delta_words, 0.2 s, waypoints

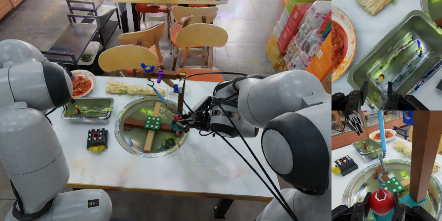R 55 782 586, -73 49 47, 59 11 80, 40. L -487 826 748, 19 97 18, 66 2 -75, 37. Camera 952, 0 78 63, 100 0 0

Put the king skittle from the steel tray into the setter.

R right 2 down 22 away 7 tipaway 1 cw 1 tipright 1 close 39 L right 0 open 1
